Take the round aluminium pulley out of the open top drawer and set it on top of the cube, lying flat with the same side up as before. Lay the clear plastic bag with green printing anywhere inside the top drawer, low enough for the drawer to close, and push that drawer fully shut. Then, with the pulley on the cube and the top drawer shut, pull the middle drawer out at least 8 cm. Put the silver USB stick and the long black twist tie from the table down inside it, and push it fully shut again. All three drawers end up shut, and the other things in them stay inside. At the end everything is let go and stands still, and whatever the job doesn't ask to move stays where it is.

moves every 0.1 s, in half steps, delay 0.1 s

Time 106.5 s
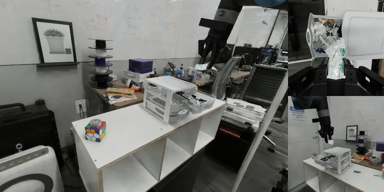C522 R567521399489599513441483579026

hold
hold
hold
hold
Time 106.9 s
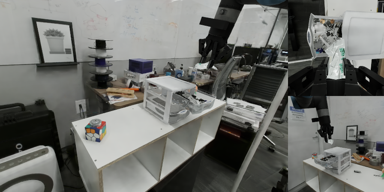C522 R567521399489598514441483579026

hold
R496508493
R493514485
R489520476
R488524470
R485528468
R485530468
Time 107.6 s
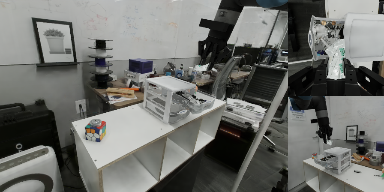C522 R566523396489598513441483579026

R485532468
R486534470
R486536472
R486538474
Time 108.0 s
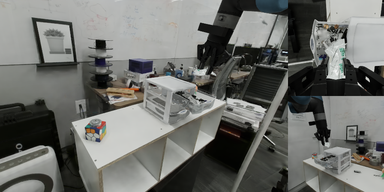C522 R564527392489598513441483579026

R487540478
R488542480
R488542484
R489544486
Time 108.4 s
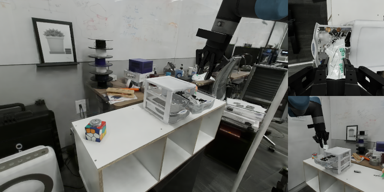C522 R563532390489598514441483579026

R490546490
R490548492
R491550494
R491552496
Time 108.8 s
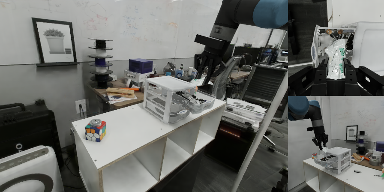C522 R562537388489598514441482579026

R491552498
R492552500
R492552502
R492552502
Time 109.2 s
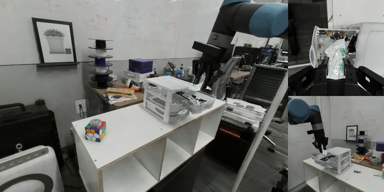C522 R561542388489598514441482579026

R493552504
R493552504
R495552505
R495552505
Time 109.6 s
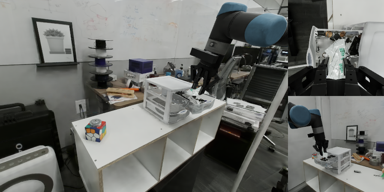C522 R560548389489598514441482579026

R495550505
R495550505
R495542503
R495536503
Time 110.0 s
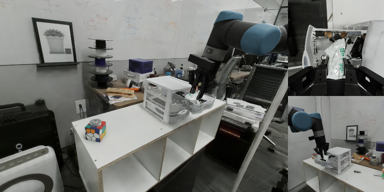C522 R560553389489598514441482579026

R496526501
R498518500
R498514500500502498514
R498510498500502498514
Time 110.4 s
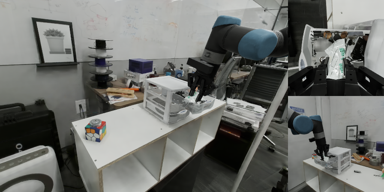C522 R560555390489598514441482579026

R498510498500502498514
R500508498498500498514
R499500496498500500509
R501488496
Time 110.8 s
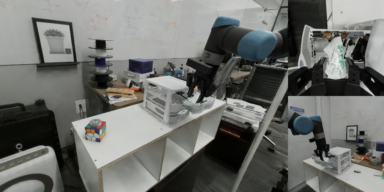C522 R559556390490598514441483579040

R505462493509500506500
R508436490519500514500
R527416472534500524500
R545406454543500532500
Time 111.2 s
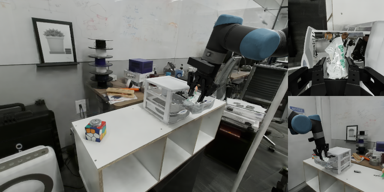C522 R560552388487597518442478578040

R562402434549500537500
R571402422553500540500
R571410422555500540500
R568418426558500541500
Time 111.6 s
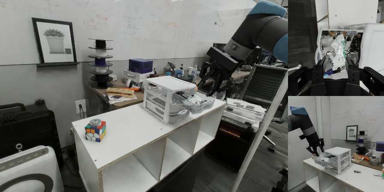C522 R567541380472589536447454572040

R553436442551500536500
R540452457543500530500
R525468472531500520500
R515478485521500512500
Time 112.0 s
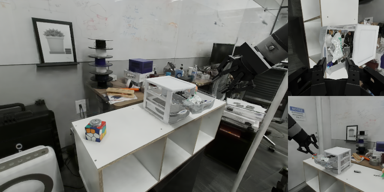C522 R573534374460575553456434561040

R509486494512500508500
R506490499507500503500
R504492501
R504492501
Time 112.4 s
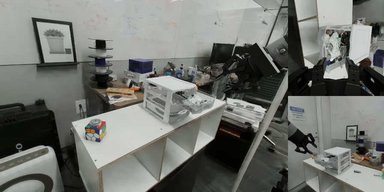C522 R574533373458572556458430558040

R502494502
R502496502
hold
hold
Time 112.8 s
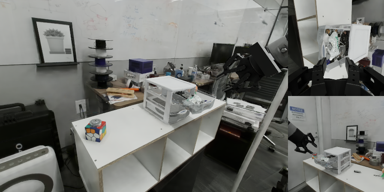C522 R574533373458571556458430557040

hold
hold
R500512498505500505490
R501524496510500510490
R501524496512500510490
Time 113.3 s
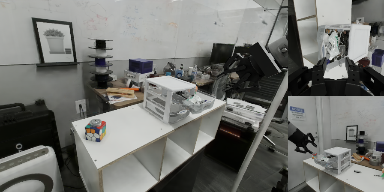C522 R574533373457570557458429556040

R501532496515500511490
R503536495517500513500
R501532496513500512500
R503536495515500511500
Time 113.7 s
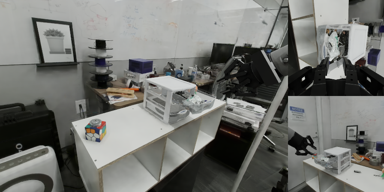C522 R574537372454564562462423551030

R503538495517500513500
R501532496513500512500
R501536496515500513500
R501538496515500513500
